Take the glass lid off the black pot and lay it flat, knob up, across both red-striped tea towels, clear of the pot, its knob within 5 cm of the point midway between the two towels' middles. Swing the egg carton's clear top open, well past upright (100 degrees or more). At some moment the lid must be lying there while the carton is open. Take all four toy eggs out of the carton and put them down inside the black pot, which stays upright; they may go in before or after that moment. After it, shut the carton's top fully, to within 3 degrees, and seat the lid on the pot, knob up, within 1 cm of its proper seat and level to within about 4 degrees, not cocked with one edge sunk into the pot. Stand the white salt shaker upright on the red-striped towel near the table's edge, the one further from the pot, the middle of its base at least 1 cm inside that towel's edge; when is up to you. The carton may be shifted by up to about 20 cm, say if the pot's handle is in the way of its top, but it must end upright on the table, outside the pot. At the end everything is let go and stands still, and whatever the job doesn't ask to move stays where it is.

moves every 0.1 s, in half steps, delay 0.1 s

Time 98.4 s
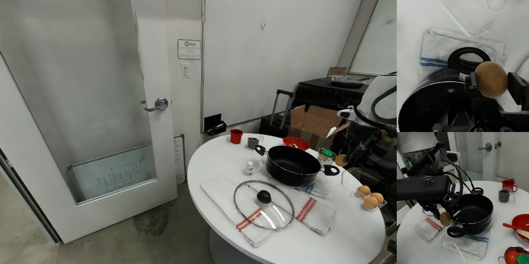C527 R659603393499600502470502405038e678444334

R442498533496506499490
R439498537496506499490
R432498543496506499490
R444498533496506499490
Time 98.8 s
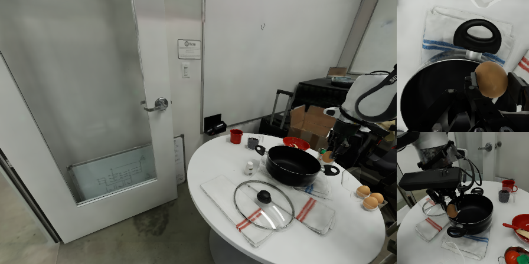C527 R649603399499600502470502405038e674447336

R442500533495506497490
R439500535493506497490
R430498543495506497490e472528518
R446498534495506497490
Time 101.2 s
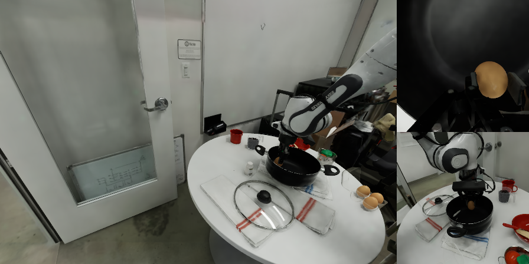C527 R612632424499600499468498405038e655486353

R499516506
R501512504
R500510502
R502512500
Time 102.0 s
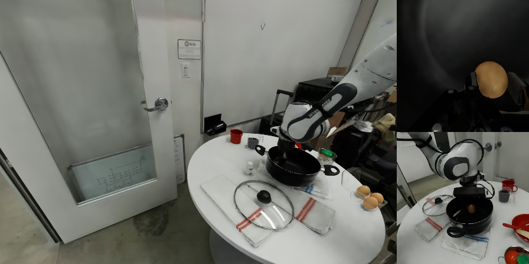C527 R612639423499600499468498405038e655491354

R500494502
R502494502
R502494500502502498515
R502494500502502498515
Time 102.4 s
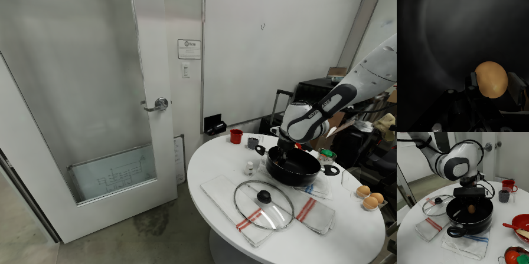C527 R612639424499600499468499405038e654492354

R502494500502502498515
R502494500502500498509
R504494499
R504494497
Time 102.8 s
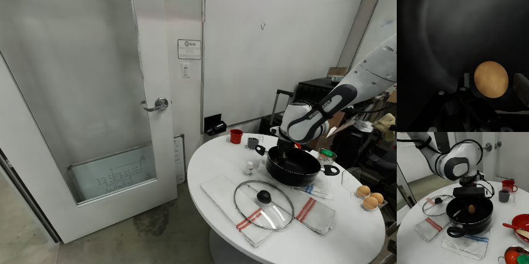C527 R612639424500600500467500406053e654492354

R504494497
R504494497
R504494497
R501496496
R501496496
R501498494
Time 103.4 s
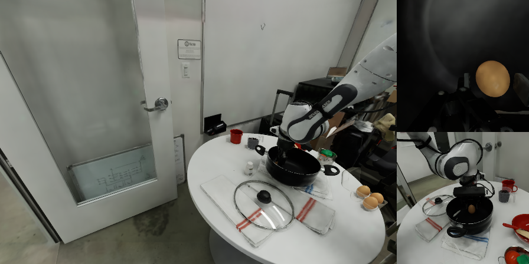C527 R612638424500600501467501406053e654491354

R501498494
R501500496
hold
hold
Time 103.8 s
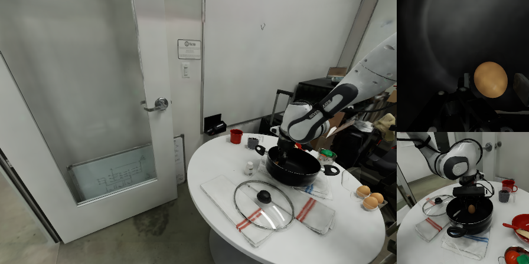C527 R613638424501600500467500406053e654490354

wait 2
R500480500
R500458500
R500416500
R500380498
R518356487
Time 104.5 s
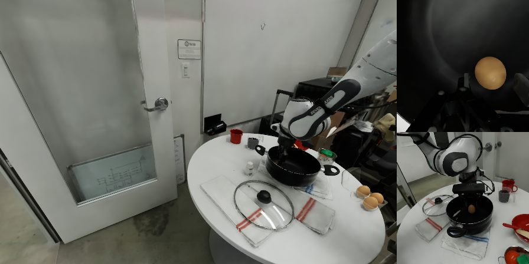C527 R612632425500600502467501406053e655486353

R536344472496502499500
R564380454494508499500
R585420443494512499500
R596454435494516499500
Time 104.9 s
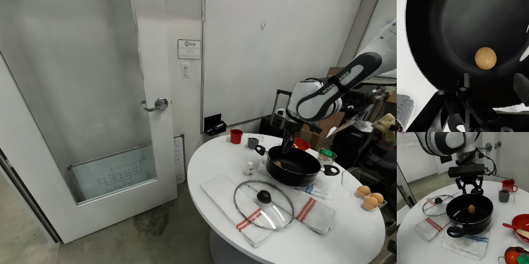C527 R615613424500600503466502406053e658470348

R575480448494512501500
R568490454496512503500
R567492458499514504500
R572492457501516504500
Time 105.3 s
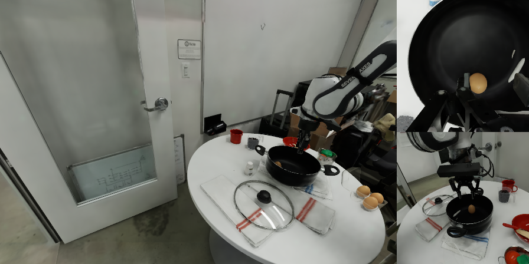C527 R630609415502600500460501408053e664460344

R560492467501514504500
R562488467501514504500
R563488464501514506500
R571488461501514506500
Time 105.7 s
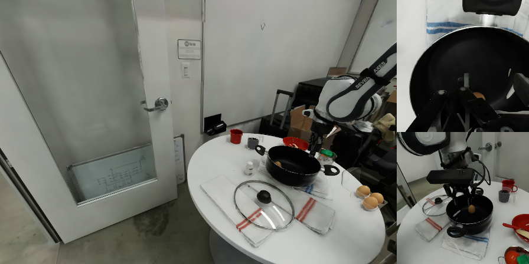C527 R639609410502600499455501411053e667456343

R558488471501512504500
R562488471501510504500
R564486470503510504500
R572488467503512504500
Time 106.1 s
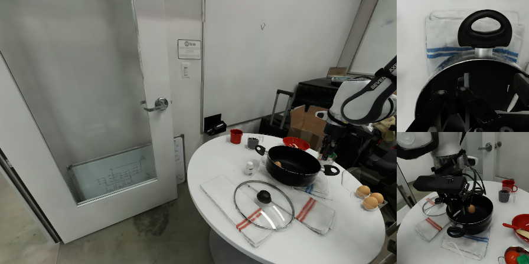C527 R650609403502600499449500414053e671453341

R559488475503510504500
R563488476501508504500
R567486476503508504500
R575486473503510504500
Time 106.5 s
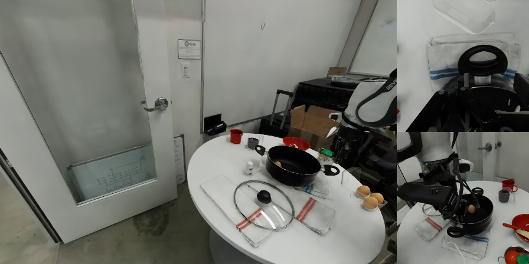C527 R660609397502600499444500417053e675449339

R562488479503508504500
R564488478503508504500
R567488478503510504500
R575488475503510504500
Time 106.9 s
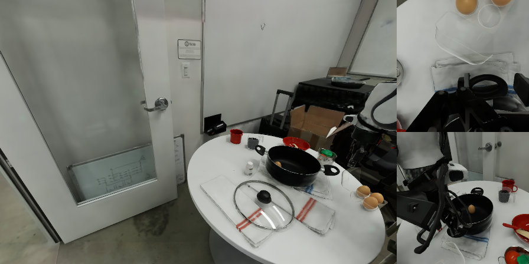C527 R671609391502600499440500420053e680447338

R560488483503508504500
R564490482503508504500
R566492482503510504500
R574496479505512503500
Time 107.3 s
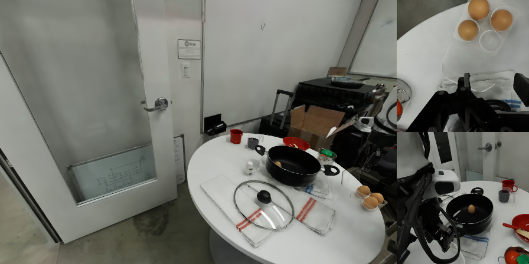C527 R682609385502600498435500424053e685445337

R559496487505508503500
R546522495505506503500
R533546503503504504500
R526564510
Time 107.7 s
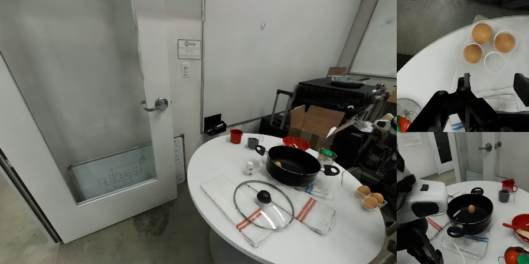C527 R692610380502600499431500428053e690445337

R520566515
R509570523
R501566534
R496560539
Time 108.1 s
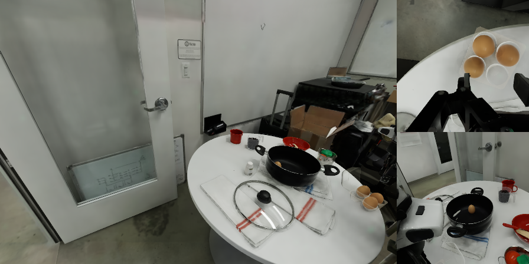C527 R695617377502600498430500428053e693450343

R494554539
R496548539
R497542537
R497540537
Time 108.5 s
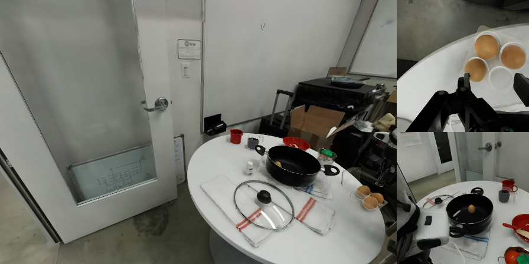C527 R695622378502600498430500428053e693455347

R497538535
R497536533
R497534533
R496528531
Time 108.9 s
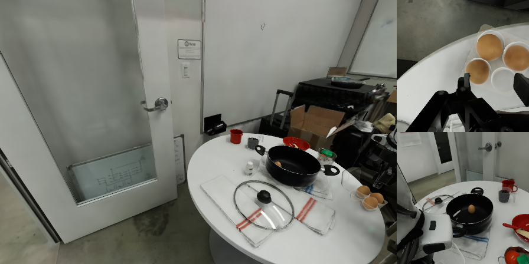C527 R694625379502600498430500428053e693458349

R496522531
R496518531
R496516529
R498516529
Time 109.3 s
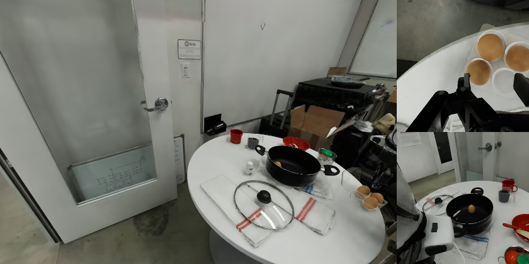C527 R694627379502600498430500428053e693460351

R498516529
R500514524
R500512516
R499508508
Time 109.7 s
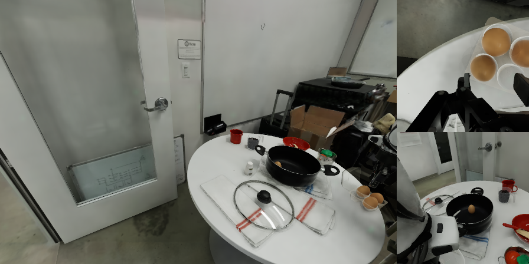C527 R694628382501600499431500428053e694461351

hold
hold
R500496498
R500496498
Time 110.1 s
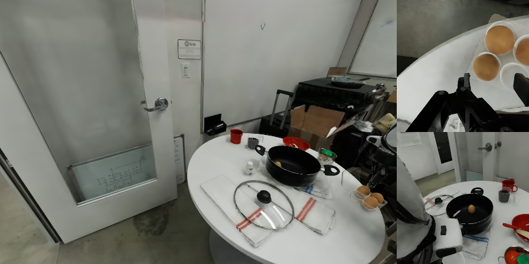C527 R694629383500600500431500428053e694462352

R502496498
R502496498
R501496496
R501496496
R501496496
R501496496
R501496496
R502496498
R500496498
R500496500
R500496500
R500496500
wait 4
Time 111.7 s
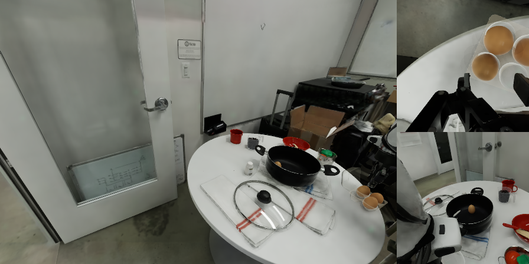C527 R694629383500600500431500428053e694462352

hold
R500516500
R500530500
R500542500
R500552502
R501554506
R499550510
R500546512
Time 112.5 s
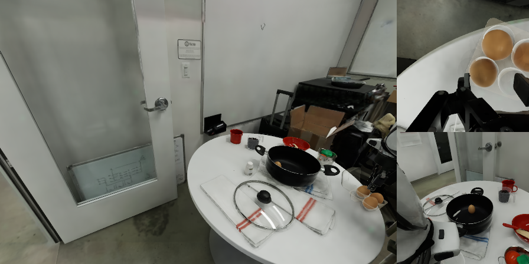C527 R694632381500600499431499428053e694465354

R500542512
R500540512
R500540512
R499540510
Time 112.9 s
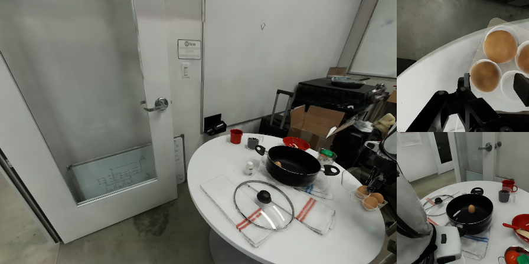C527 R694635382500600499431499428053e694468356

R499536510
R499530510
R499526510
R499522510
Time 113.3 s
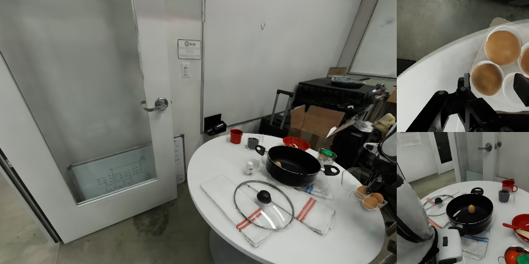C527 R694637382500600499431499428053e694470357

R499520508
R499520508
R501518506502502500460
R501514504502502500460
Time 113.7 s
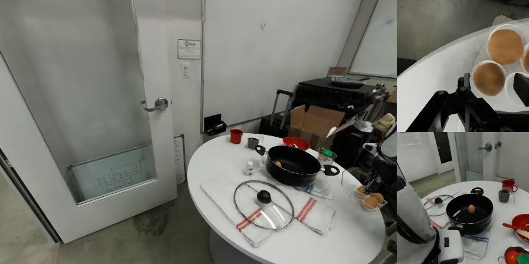C527 R694638383500600499431500428052e694471357

R500508502500502500460
R500504500500502500460
R500502500500502500461
R500502500500502500461
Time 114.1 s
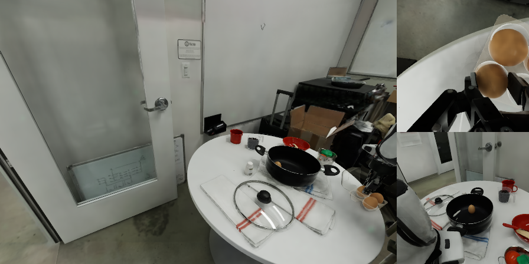C527 R694640383500600500431500428039e695473358

R500502500500502500461
hold
hold
hold
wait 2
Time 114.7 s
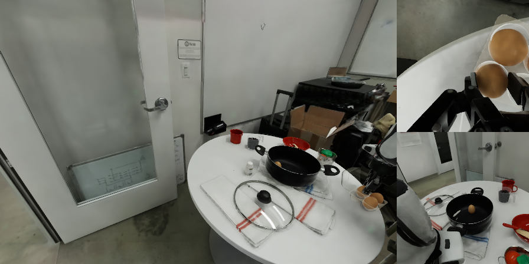C527 R694640383500600500430500428039e694472358

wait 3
R499486494
R500472486
R500444486
R500416486
R500372488
R500336486
R499360480
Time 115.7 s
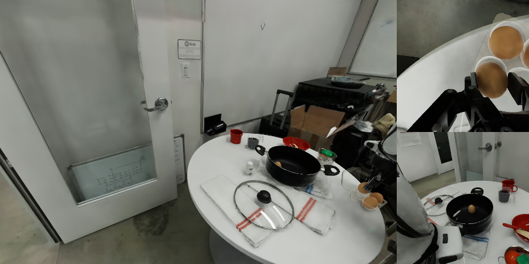C527 R694633384500600502430502428039e694467355

R491348479
R481344481
R459366494
R440388507
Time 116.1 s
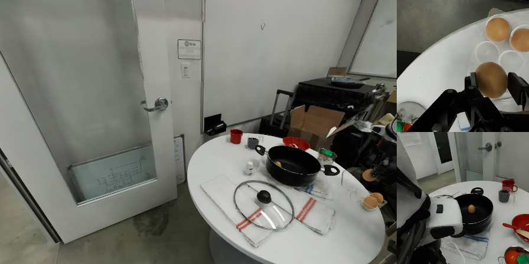C527 R693615386500600502430501429039e693451344

R427414515
R446442504
R445464514
R445478524
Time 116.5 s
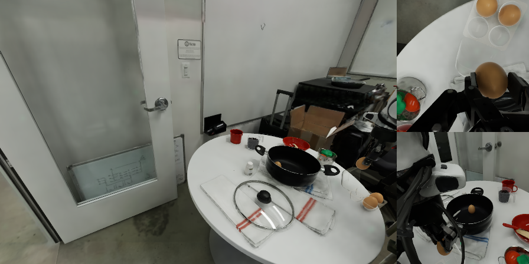C527 R683605391500600502430502428039e687444335

R437484536
R448488530
R444494533
R441498537
